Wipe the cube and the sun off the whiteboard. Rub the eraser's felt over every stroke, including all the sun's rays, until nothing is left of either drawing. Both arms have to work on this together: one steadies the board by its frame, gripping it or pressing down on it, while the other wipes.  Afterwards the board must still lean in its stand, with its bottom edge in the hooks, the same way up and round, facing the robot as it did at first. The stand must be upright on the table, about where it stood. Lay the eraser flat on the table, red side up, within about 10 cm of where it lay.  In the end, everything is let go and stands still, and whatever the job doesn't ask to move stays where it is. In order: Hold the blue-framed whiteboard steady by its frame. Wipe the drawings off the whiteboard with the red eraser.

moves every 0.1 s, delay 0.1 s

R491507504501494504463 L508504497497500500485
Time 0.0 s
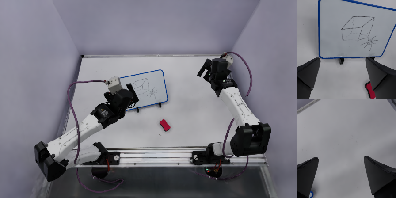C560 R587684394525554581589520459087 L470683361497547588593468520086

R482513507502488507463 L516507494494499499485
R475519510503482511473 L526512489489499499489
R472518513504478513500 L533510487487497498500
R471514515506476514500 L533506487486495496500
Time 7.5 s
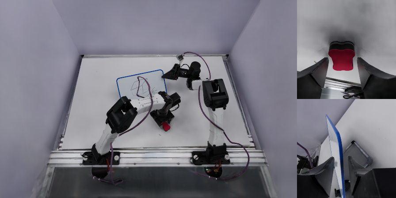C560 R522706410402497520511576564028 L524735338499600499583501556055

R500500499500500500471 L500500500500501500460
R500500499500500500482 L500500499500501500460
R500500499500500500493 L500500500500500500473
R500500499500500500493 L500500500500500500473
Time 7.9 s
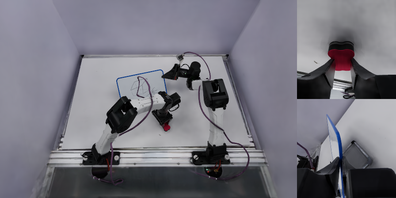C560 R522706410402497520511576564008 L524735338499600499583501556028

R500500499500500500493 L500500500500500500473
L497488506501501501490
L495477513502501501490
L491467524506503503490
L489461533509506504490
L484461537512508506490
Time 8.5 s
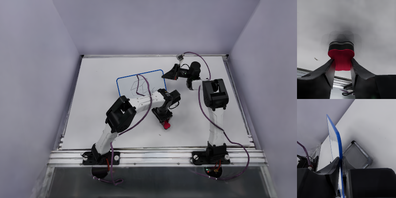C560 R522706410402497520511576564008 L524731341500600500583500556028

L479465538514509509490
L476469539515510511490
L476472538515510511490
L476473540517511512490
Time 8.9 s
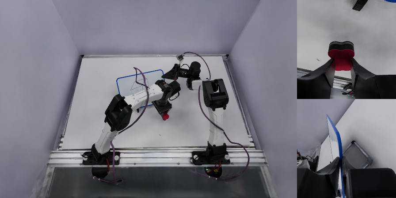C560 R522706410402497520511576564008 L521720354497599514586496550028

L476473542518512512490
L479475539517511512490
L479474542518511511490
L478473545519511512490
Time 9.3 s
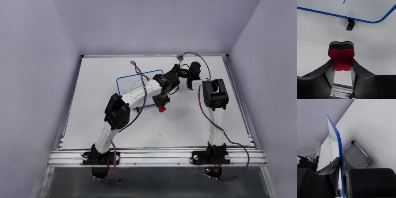C560 R522706410402498520511577563008 L517714364492596527591496542028

L479474543518510511490
L480472547519510510490
L481472549519509510490
L482472551520510509490
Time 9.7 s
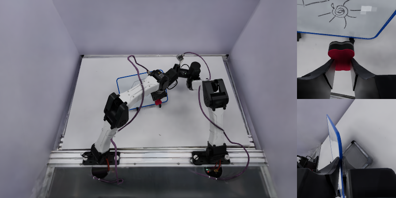C560 R522706410402498520511577563008 L511710373487591539594500533028

L484472553519509508490
L486475550518508507490
L489475546516506505490
L492478540515505504490
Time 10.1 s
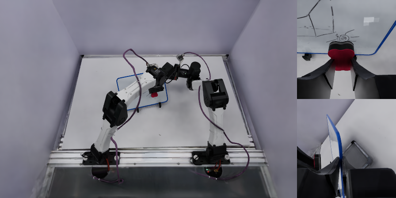C560 R522706410402497520511576563008 L506706385485586550597501526028

L495481532512504503490
L496484528511503503490
L497486526509501502490
L497487525509500501490
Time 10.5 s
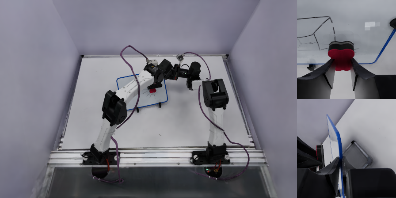C560 R522706410402497520511576564008 L505706390485583553597503522028

L496486524508500501490
L495486523508500501490
L497486523508500500490
L497486522508500500490
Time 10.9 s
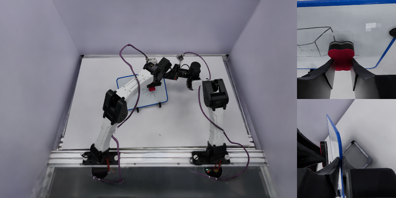C560 R522706410402497520511576564008 L504706394485583554597503522028

L498487519507500500490
L500486516507500500490
L501485514507500499490
L501485512507500499490
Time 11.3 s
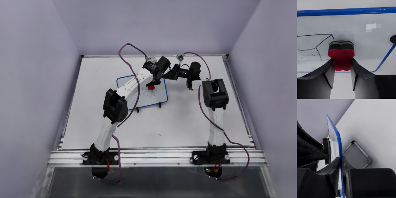C560 R522706410402497520511576564008 L503707395485583554597503522028

L501485512507499499490
L501485512507499499490
L501486511507499500490
L499489509505499500490
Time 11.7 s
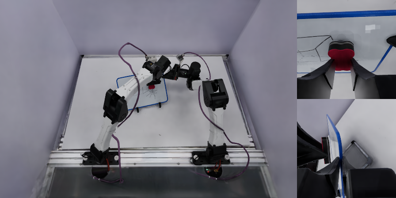C560 R522706410402497520511576564008 L504704397486581557597501522028

L498495505503499501490
L498498502
hold
hold
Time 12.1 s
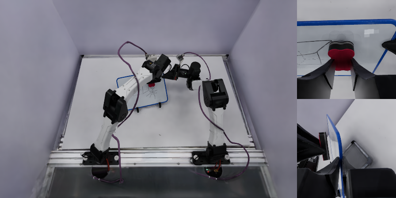C560 R522706410402497520511576564008 L503703399485579559597502523028

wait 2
L500503501
L500504504
L500505504
L500506506
L500507506
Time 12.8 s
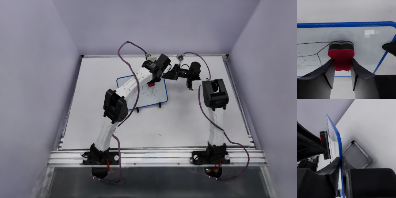C560 R522706410402497520511576564008 L503703400484579559597502523028

L501506505
L501507505
L501507505
L501506505
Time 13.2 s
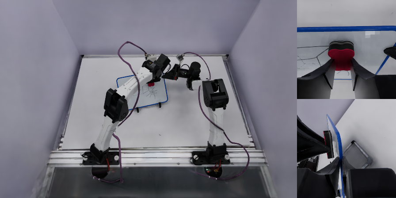C560 R522706410402497520511576564008 L503705401484579560597502524028

L500508505
L500510505
L501509503
L501510504
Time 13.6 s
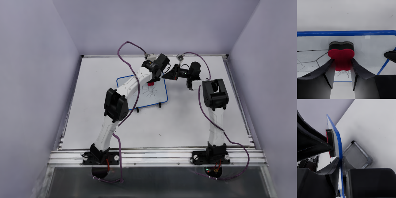C560 R522706410402497520511576564008 L502705403484578560597502524028

L500513505
L500513504
L500515505
L499517507
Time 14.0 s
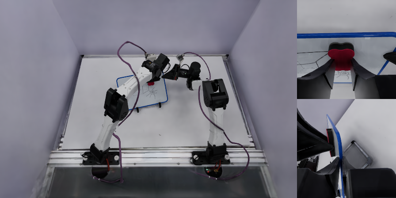C560 R522707410402498520511576563008 L503705403484578560597502523028

L500500500500500500490
hold
hold
hold
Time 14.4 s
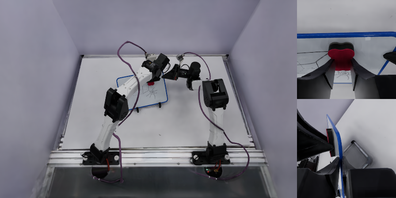C560 R522707410402498520511577563008 L503706403484578560597502523028

L488506492
L477511484499500499490
L469515478
L459512478497500499490
L452509483497500500490
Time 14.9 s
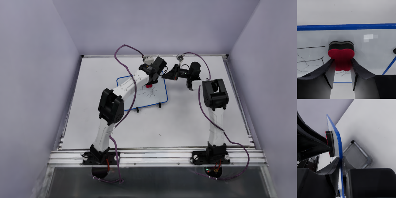C560 R522707410402498520511577563008 L496708398485578561597501523028

L463506490
L461505490
L459506489
L467506488498502501490
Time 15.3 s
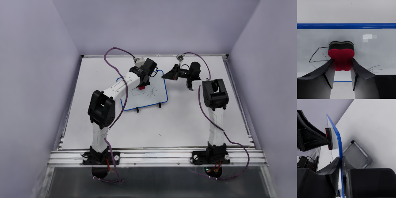C560 R522707410402498520511577563008 L486708396486578561597499524028

L460505487497501501490
L456506487497501502490
L468508487497502501490
L469506487497502501490
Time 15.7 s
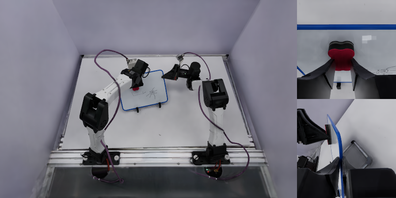C560 R522707410402498520511577563008 L475707394485578561597499525028

L474508489497502501490
L488518478497503500490
L497525468497503500490
L501525469497502500490
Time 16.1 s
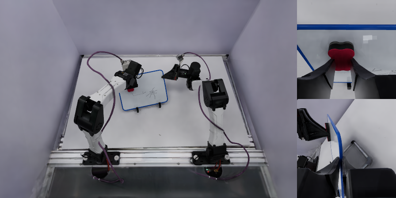C560 R522707410402498520511577563008 L469709392485578561597500525028

L505529467497502501490
L508532466497501500490
L520525478497501500490
L530516492496500499490
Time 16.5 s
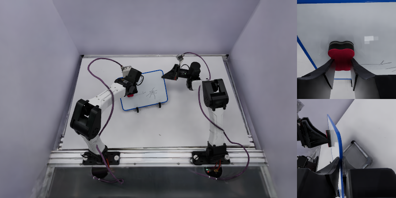C560 R522707410402498520511577563008 L471714384484577561597502523028

L539506507497500499490
L546504512497499498490
L549504511498499497490
L543505508500498495490
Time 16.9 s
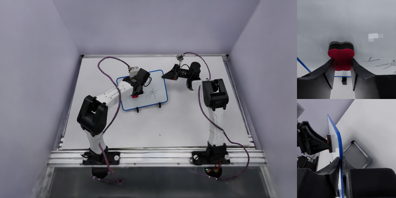C560 R522707410402498520511577563008 L481714387482579559597506522028

L545507507500498495490
L543508507499498496490
L538507506499498497490
L540508505499498497490
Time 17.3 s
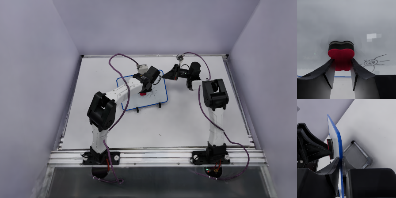C560 R522707410402498520511577563008 L494713391484578560598503521028

L540509505499497498490
L535508505499498498490
L539509505499498498490
L539510504498498498490
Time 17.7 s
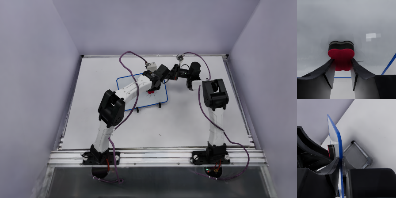C560 R522707410402498520511576563008 L505713393485578561598502521028

L533510504498497499490
L530510502498498499490
L523512500498497500490
L512519486497497501490
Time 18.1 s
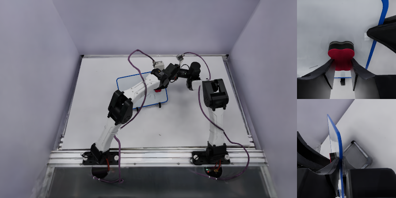C560 R522707410402498520511576564008 L514713396486578561598501521028

L504527473498498501490
L497533464498498501490
L497536460497499501490
L498533464
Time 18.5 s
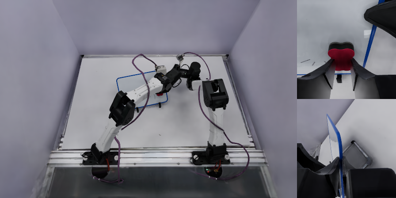C560 R522707410402498520511576564008 L517718389486578561598502521028

L484521473
L466512479
L461505486498497500490
L453502488498497501490
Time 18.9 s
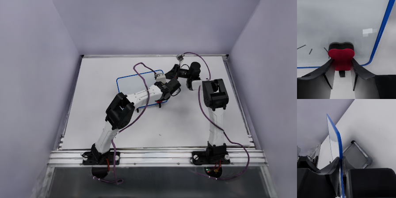C560 R522707410402497520511576564008 L514724381487578561598500521028

L448502488498498501490
L456504488497499502490
L454505488497500502490
L456505488497501502490
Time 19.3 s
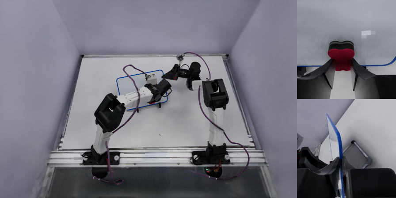C560 R522707410402497520511576564008 L502723380485578561597499524028

L463507486497502502490
L458505486497501502490
L458505487497501501490
L464507486497502501490
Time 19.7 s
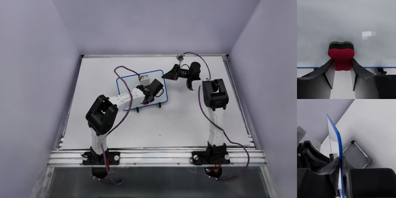C560 R522707410402497520511576564008 L492723378485578561597499524028

L464505486497502502490
L469506487497502502490
L472508486497502501490
L474507486496502501490
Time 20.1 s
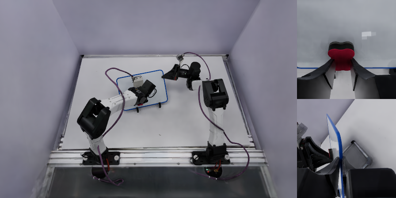C560 R522707410402497520511576564008 L483723376485577562597500524028

L478507488496501501490
L481508489496501501490
L484508488497502501490
L483508488497502501490
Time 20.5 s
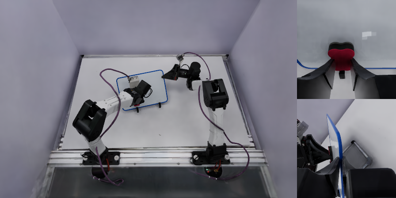C560 R522707410402497520511576564008 L479723375485578561597499524028

L482508488497501501490
L482508488497501501490
L485508489497501501490
L488508490497501501490
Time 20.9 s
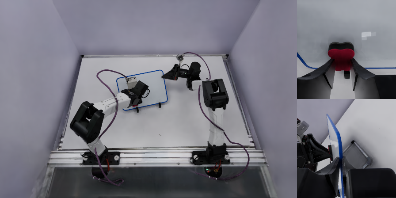C560 R522707410402497520511576564008 L476723375486577562597499524028

L490508491496501501490
L492508491497501501490
L492508491497501501490
L500500500500500500490
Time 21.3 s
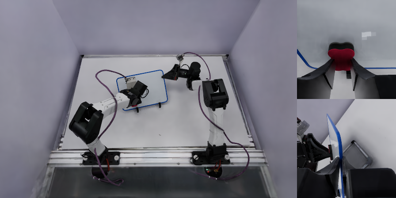C560 R522707410402497520511576564008 L476723375486577562597499524028

hold
hold
hold
hold
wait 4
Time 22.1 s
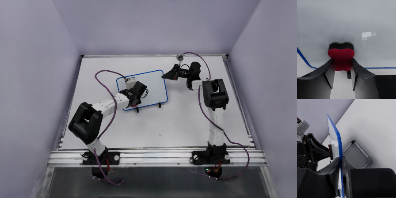C560 R522706410402497520511576564008 L475723374486578561597499524028

hold
hold
hold
hold
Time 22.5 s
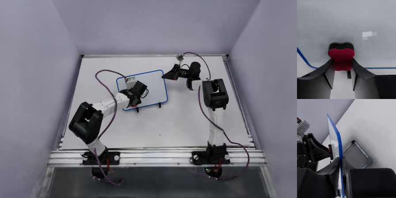C560 R522706410402498520511576564008 L475723374485578561597500524028

L506489496500499499490
L510478491499499498490
L521475482495497497490
L529477473491495495490
L530484468488494495490
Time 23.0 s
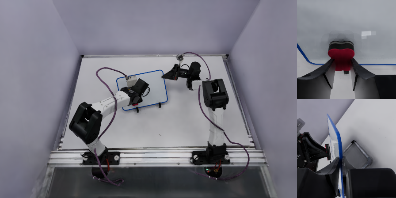C560 R522706410402498520511576564008 L480716373487579560597497525028

L530498463483492495490
L529508459479490495490
L525510462480491495490
L528511460479491493490
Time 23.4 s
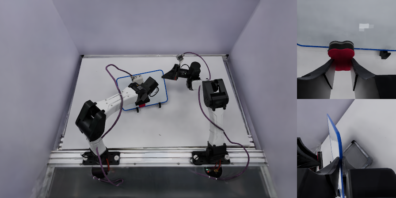C560 R522706410402498520511576564008 L491715367486586549595497532028

L530511459478490492490
L525508466482492492490
L529511464480491492490
L530512461479491492490
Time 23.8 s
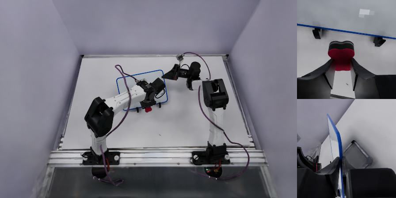C560 R522706410402498520511576564008 L498717361488592537592496539028

L527509467482492493490
L530512464481492492490
L531514461480491492490
L529511465481492492490
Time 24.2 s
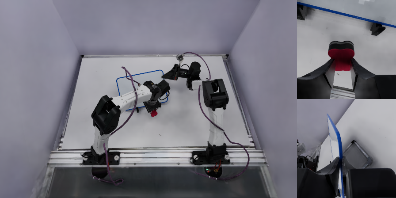C560 R522706410402498520511576564008 L507721354492597521588496548028

L532515464481492493490
L531515464482493493490
L530514465483493494490
L521509471487495495490
